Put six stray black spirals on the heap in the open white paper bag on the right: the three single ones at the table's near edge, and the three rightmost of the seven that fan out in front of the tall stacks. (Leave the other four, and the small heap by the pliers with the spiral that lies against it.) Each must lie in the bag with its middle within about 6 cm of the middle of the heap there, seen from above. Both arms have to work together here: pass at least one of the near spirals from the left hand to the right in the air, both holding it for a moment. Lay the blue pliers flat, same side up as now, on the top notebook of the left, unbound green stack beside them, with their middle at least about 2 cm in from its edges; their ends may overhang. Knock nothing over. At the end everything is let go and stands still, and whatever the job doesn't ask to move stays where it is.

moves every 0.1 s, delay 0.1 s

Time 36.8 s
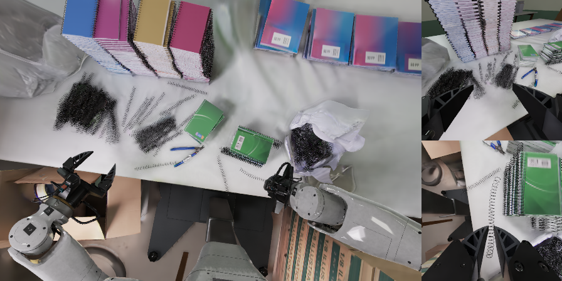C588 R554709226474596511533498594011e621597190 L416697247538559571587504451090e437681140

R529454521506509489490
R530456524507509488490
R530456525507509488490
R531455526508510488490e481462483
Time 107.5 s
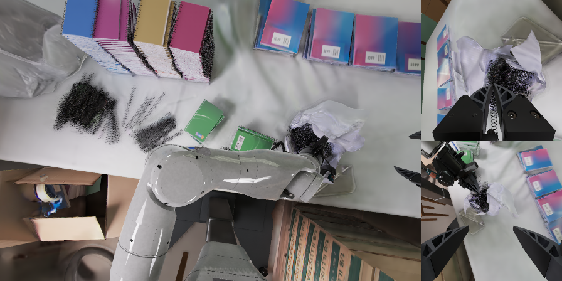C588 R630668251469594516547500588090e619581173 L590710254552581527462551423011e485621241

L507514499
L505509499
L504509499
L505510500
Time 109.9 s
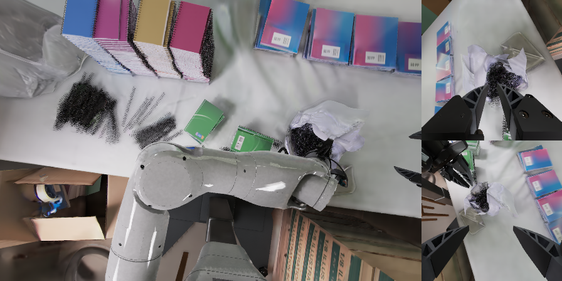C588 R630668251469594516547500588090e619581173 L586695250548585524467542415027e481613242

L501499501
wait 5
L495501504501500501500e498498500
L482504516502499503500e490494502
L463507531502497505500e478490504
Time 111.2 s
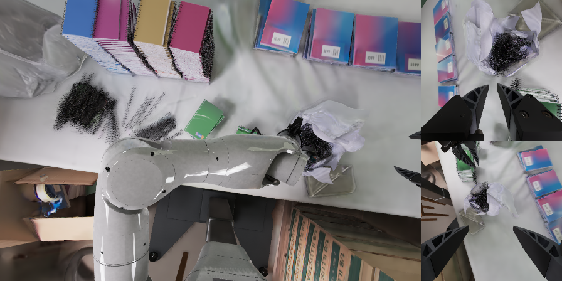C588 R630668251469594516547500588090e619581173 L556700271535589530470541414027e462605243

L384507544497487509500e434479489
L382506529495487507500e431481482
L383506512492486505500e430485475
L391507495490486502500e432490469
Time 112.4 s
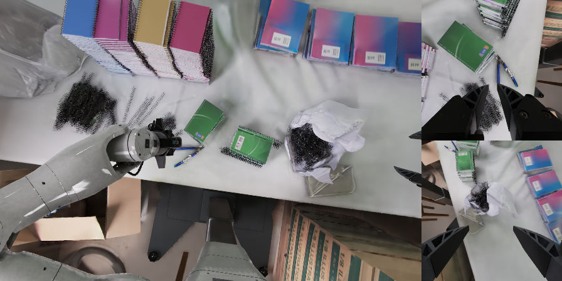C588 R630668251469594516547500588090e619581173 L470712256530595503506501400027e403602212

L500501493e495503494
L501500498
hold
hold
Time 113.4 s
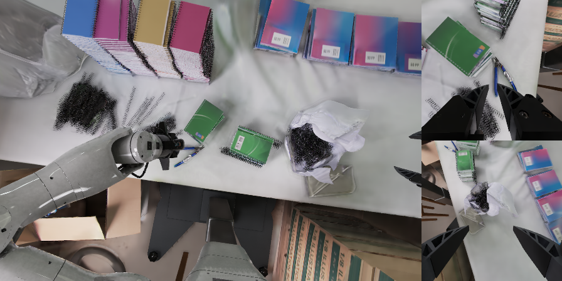C588 R630668251469594516547500588090e619581173 L475723257531595504508502400027e407605219

L514531491498500500500e517513522
L506515494e508507510
L500505498
hold
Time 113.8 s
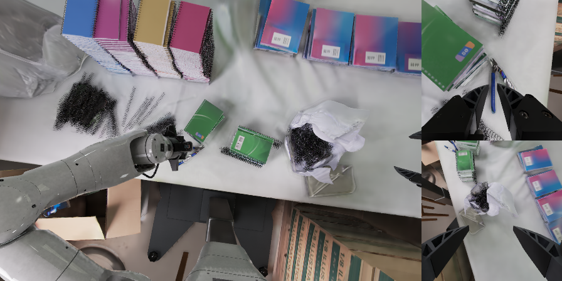C588 R630668251469594516547500588090e619581173 L478729255531595503509500400027e411608225

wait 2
L500506499
L501512499499501501500
L500513498
L500512499
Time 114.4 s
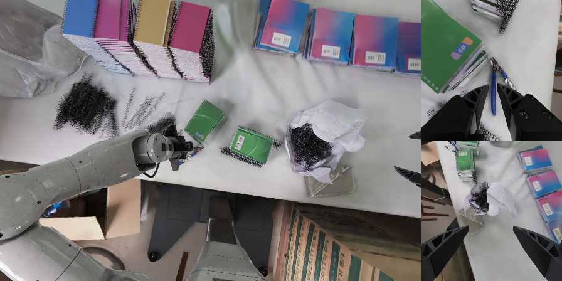C588 R630668251469594516547500588090e619581173 L478732255531595502508500400027e412609226

L499513499
L499508499500500500473
L500503499500500500473
L500500500500500500486
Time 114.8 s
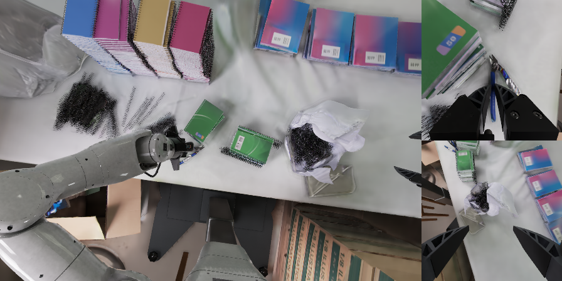C588 R630668251469594516547500588090e619581173 L478735255531595502508500400009e413611227

L500500500500500500492
L500500500500500500492
L500500500500500500492
L495487497
L491473494
L486456493
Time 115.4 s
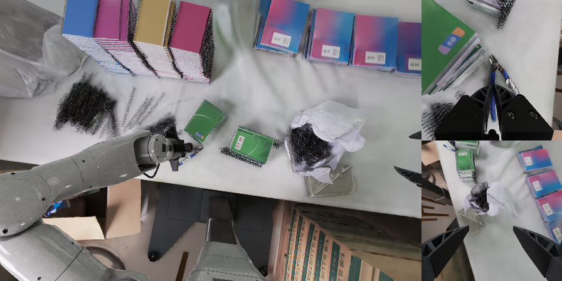C588 R630668251469594516547500588090e619581173 L476731253530595501507499400009e410608223

L484445492
L487449495
L491457498
L495476500
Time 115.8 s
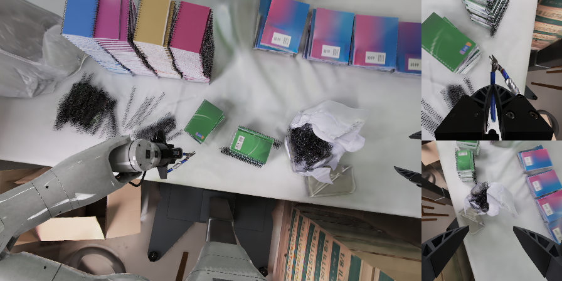C588 R630668251469594516547500588090e619581173 L470713248530595501507498400009e402602211

L500491503
hold
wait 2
L498500508500499501492e504497506
L497500530500496504492e516491521
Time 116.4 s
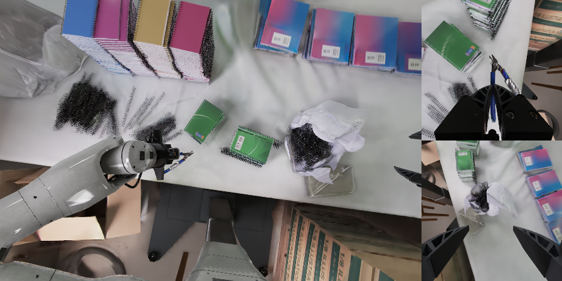C588 R630668251469594516547500588090e619581173 L470710250530595502508499400009e402600210

L505498556501493505492e532488540
L526498569502492504492e546492552
L551500564501493500492e553501554
L564502547500496496492e550509546
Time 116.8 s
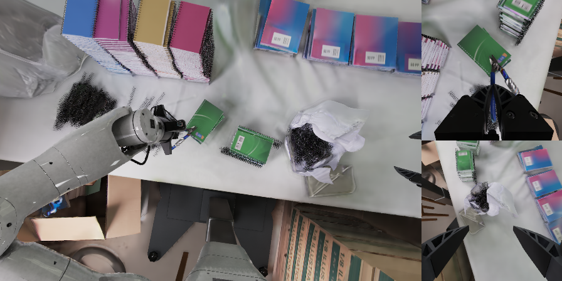C588 R630668251469594516547500588090e619581173 L479708275527596507520502402009e414598223

L551504525499498496492e535511529
L524504508e516506513
L505503501
hold
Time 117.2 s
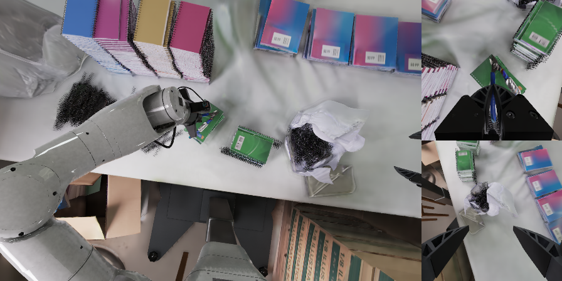C588 R630668251469594516547500588090e619581173 L492709282531595507522500402009e425601233

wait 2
L500506500
L500512500
L500513499
L499511500
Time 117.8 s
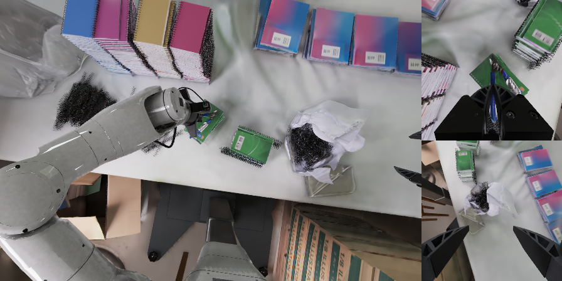C588 R630668251469594516547500588090e619581173 L492713282530595507522500402009e425602234

L500509500
L499509500
L500508500
L499505500
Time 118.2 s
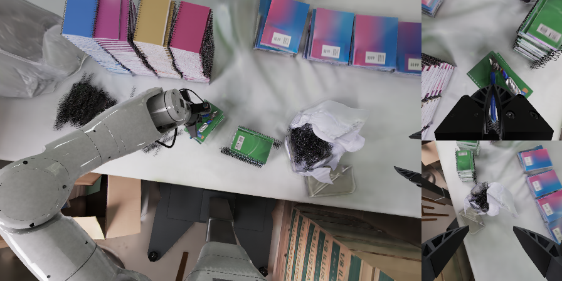C588 R630668251469594516547500588090e619581173 L492716282531595507522500403009e426604235

hold
L500500500500500500518
L500500500500500500518
L500500500500500500514
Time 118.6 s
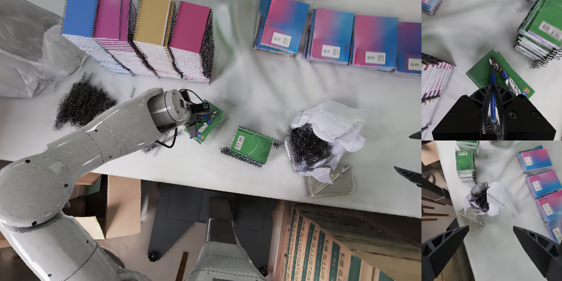C588 R630668251469594516547500588090e619581173 L492716282530595507522500403024e426604235

hold
hold
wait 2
L500487500
L500475500
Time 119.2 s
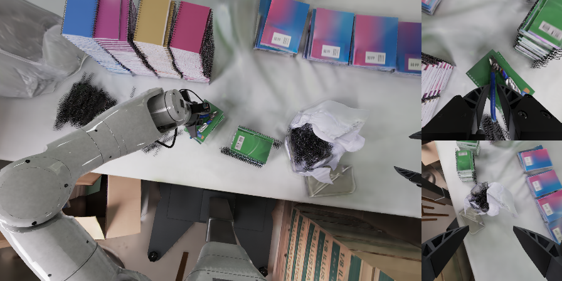C588 R630668251469594516547500588090e619581173 L492715282530595506522500403025e425602233

L494459498501500500511
L487450496501500500511
L476450493501500499527
L468454491501500499522
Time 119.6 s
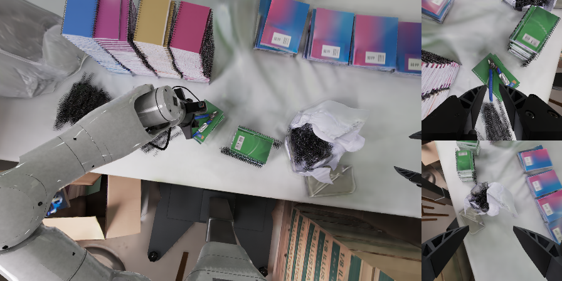C588 R630668251469594516547500588090e619581173 L485697278530595506522499402050e417595224

L464457489501499500533
L466456490501499499522
L473463492501500499524
L478470494501500499514
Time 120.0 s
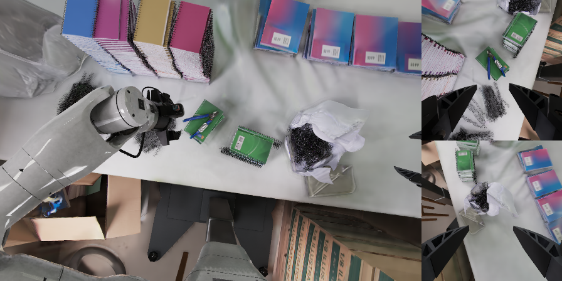C588 R630668251469594516547500588090e619581173 L472682274530595506522499402085e409590213

L489483496501500500508
L497493500
hold
hold
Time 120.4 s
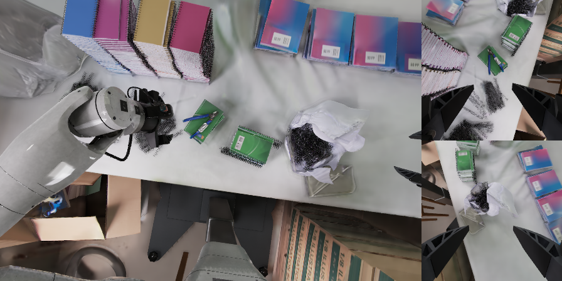C588 R630668251469594516547500588090e619581173 L470679274530595507522500402089e406590209

hold
hold
hold
hold
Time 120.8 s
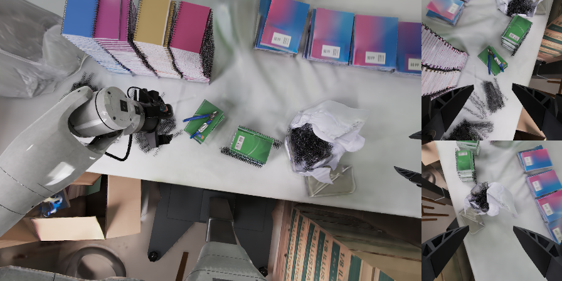C588 R630668251469594516547500588090e619581173 L470679274530595507522500402089e406590209

hold
hold
hold
hold
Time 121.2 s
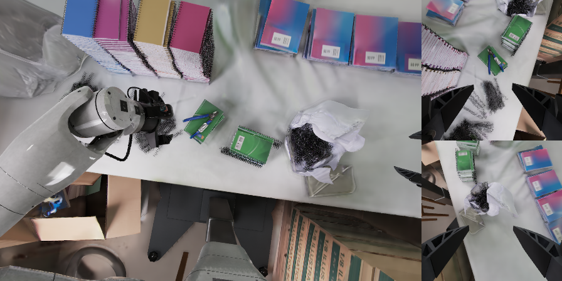C588 R630668251469594516547500588090e619581173 L470679274530595507522500402089e406590209

hold
hold
hold
hold
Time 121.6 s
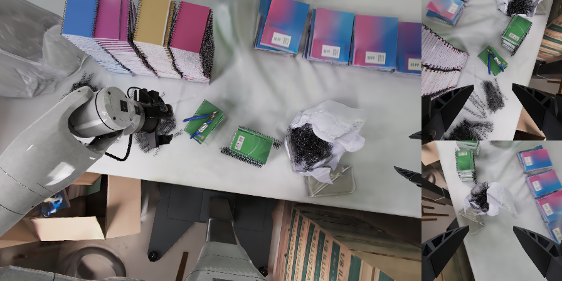C588 R630668251469594516547500588090e619581173 L470679274530595507522500402089e406590209

done
